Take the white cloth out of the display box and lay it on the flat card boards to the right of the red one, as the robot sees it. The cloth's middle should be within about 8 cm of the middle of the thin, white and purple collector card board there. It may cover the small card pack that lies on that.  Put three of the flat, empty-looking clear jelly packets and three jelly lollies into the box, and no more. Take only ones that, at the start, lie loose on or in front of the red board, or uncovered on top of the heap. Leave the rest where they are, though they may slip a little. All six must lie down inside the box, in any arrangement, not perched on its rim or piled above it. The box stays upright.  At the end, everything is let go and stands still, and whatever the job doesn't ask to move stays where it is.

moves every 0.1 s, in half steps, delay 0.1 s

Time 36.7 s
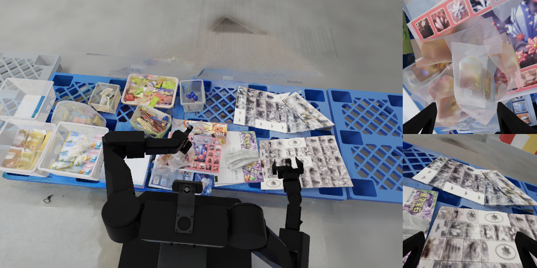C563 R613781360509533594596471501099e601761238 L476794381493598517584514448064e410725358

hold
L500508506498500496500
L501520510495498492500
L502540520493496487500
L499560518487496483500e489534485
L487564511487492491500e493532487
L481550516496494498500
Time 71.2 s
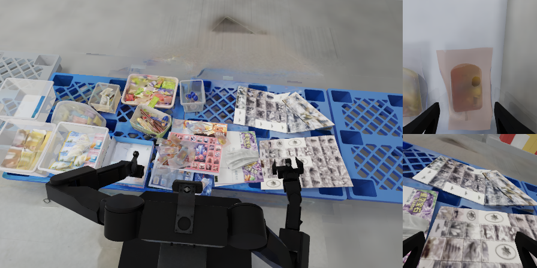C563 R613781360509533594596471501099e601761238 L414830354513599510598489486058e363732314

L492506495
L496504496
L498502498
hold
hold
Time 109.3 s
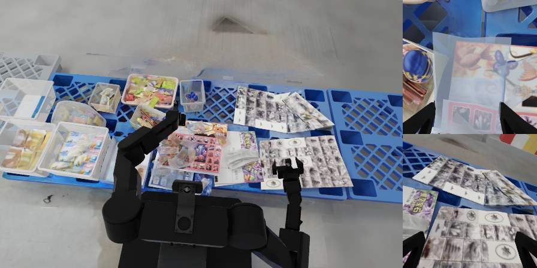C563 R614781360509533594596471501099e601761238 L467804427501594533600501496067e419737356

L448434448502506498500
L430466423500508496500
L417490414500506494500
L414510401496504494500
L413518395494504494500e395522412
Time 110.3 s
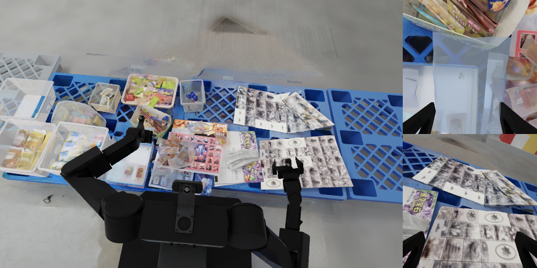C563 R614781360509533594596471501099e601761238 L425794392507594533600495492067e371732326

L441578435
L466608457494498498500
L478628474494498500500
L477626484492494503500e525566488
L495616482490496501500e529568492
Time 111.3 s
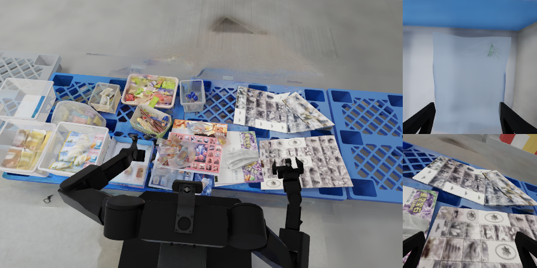C563 R614781360509533594596471501099e601761238 L413827381509594532599494491067e368743313

L505526490496498498513
L503518490496498500509
L503518490
L505518492
L507516491
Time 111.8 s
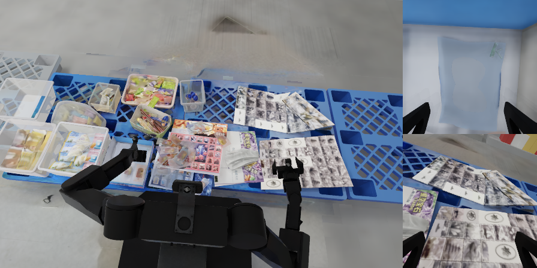C563 R614781360509533594596471501099e601761238 L413829381508594532599494491079e369744313

L505516492
L502510494
hold
hold
hold
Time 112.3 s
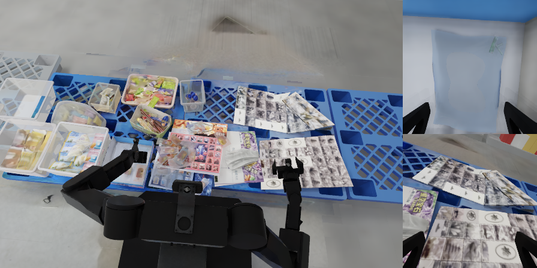C563 R614781360509533594596471501099e601761238 L413831380509595530599494491079e370745313

hold
L502490500
L502478500
L506444500
L512414501
L512378503508504497500
L513354509508504499500
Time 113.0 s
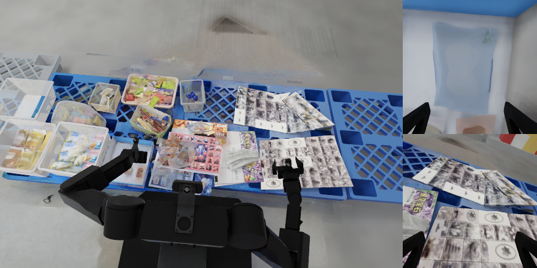C563 R614781360509533594596471501099e601761238 L414824377507596527600494494079e368742313

L542356501508510499495
L569372488506514500495e493474513
L605416462498524500491e516502531
L627446454494528500491
L650470446492534501491
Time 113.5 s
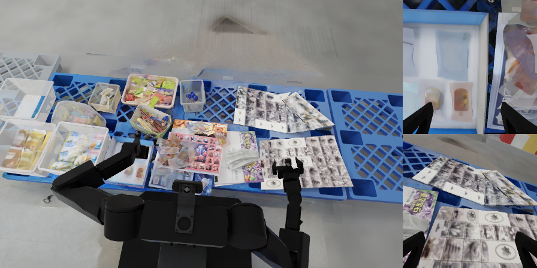C563 R614781360509533594596471501099e601761238 L425799372505597523599498488070e366736316

L650482442492534501494
L638488439490530503500
L636488441490530503500
L636486441492532503500
L632486441492530505500e622490599
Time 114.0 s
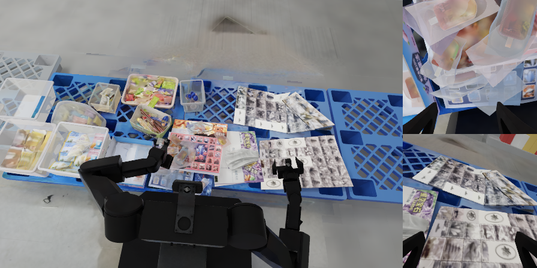C563 R614781360509533594596471501099e601761238 L458798358504599511594500467062e387744335

L630488442490530505500e634478598
L626484450494532506500
L616498449493528507500
L605512454493526509500
L582532469496516506500
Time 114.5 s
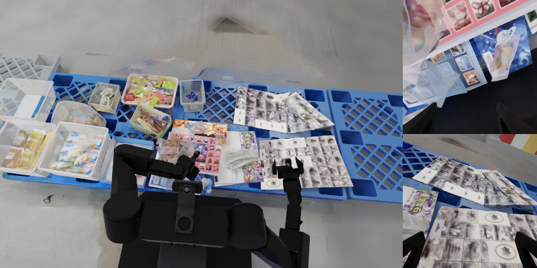C563 R614781360509533594596471501099e601761238 L490798341501600500584499445062e419744352

L567546483500508504500
L543566485e560520493
L532580477e549526488
L517554493504500504500
L508538495
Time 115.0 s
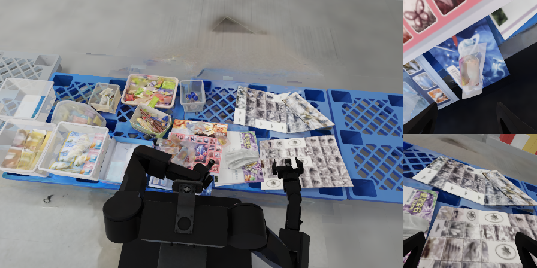C563 R614781360509533594596471501099e601761238 L505810336500600499581499441062e438749353

L500520496
L498508498e508490505
Le507488509
L498496504
L501492512
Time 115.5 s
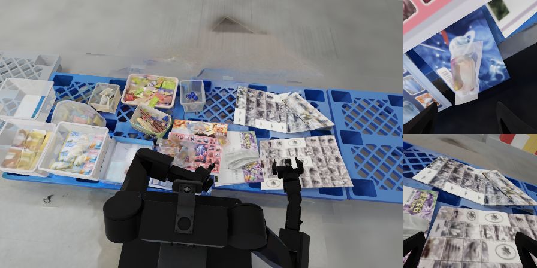C563 R614781360509533594596471501099e601761238 L505815334499600497581499441062e439751351

L501492510
L500494506
hold
hold
hold
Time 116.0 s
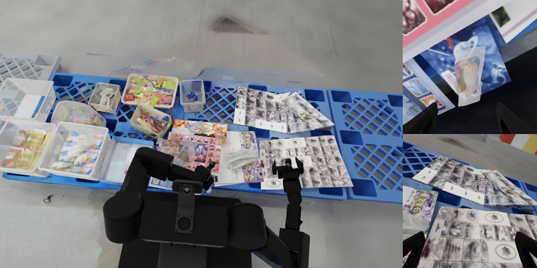C563 R614781360509533594596471501099e601761238 L505814336499600499581500441062e439751352

hold
L500512498
L500524496500502500500
L497552488
L493580485496502504500
L486580481494500506500e498540472
L487562491496496504500
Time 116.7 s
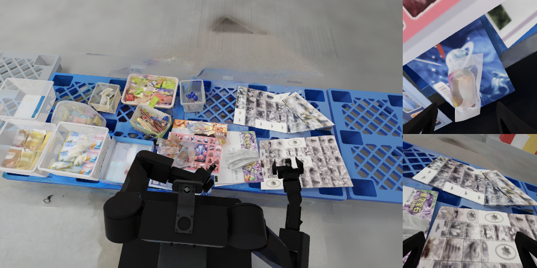C563 R614781360509533594596471501099e601761238 L506822335500600501579500438062e439754349

L494542500
L494536502
L494524498
L496514498
L498508496
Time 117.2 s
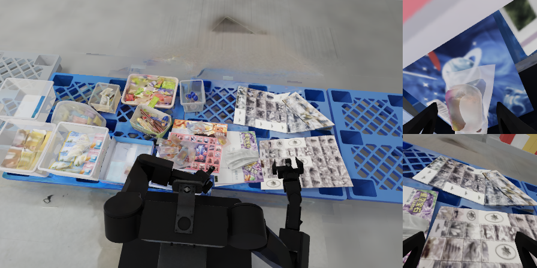C563 R614781360509533594596471501099e601761238 L506829336499600501579501438062e439758346

L498508494
L498508494
L497508492
L498506494
L498504496
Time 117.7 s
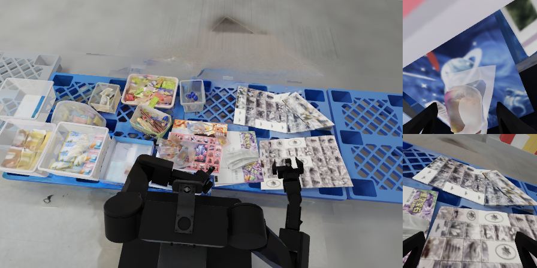C563 R614781360509533594596471501099e601761238 L506830336499600500579501439062e439758346

hold
hold
L498502500500500500495
L498500500500500500495
L498500500500500502491
L498500500500500500491
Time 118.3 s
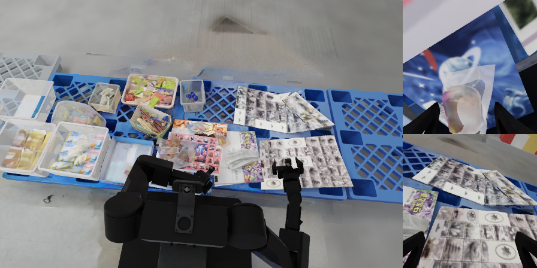C563 R614781360509533594596471501099e601761238 L506830335499600500579501439057e439758346

L498500502500500500491
L498500502500500500491
L500500500500500500491
L500500500500500500491
L498500500500500500491
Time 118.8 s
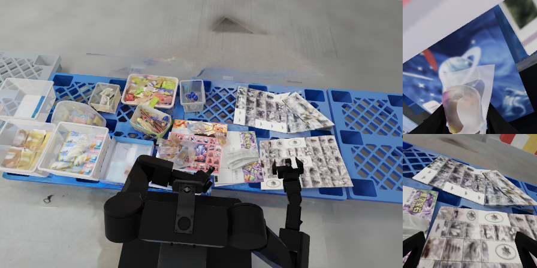C563 R614781360509533594596471501099e601761238 L506830335499600500579501439039e439758346

L498500500500500500491
L500500500500500500491
L502498500500500500491
L500500500500500500495
L500500500500500500495
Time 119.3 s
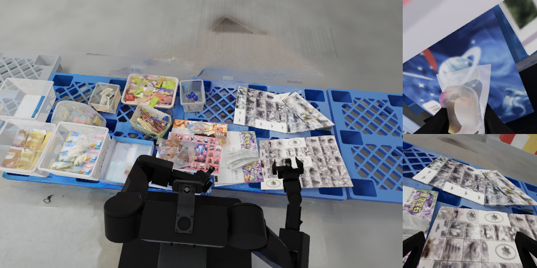C563 R614781360509533594596471501099e601761238 L506830335499600500579501439034e439758346

L500490500500500500495
L500480500500500500505
L502454502
L506430502
L511416507504506496500
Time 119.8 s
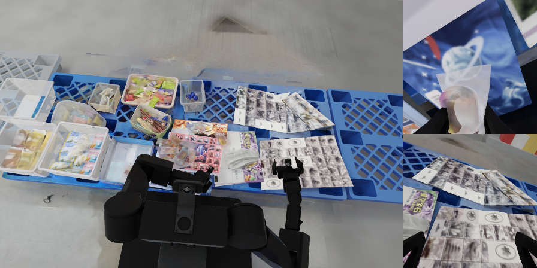C563 R614781360509533594596471501099e601761238 L505827334497600498581501441034e439757347

L508418503504506496500
L506440496502506498500
L506458496502506498500
L504478496
L506486496502506498500e509482511
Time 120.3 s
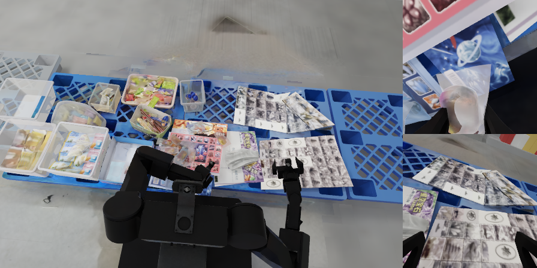C563 R614781360509533594596471501099e601761238 L505813336498600499581501441034e440749353

L506490496e509484509
L508488501504506498500
L510488499502504496500
L510490497
L508492497
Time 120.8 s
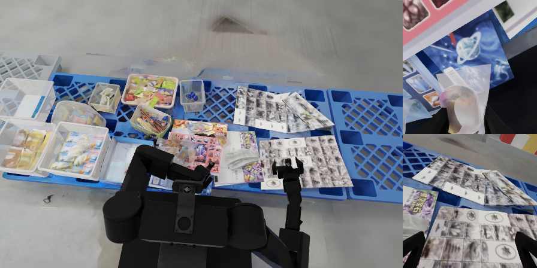C563 R614781360509533594596471501099e601761238 L504813335497600498580501441034e440748353

L506494500
L502496502
hold
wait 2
L496490502
L492478505
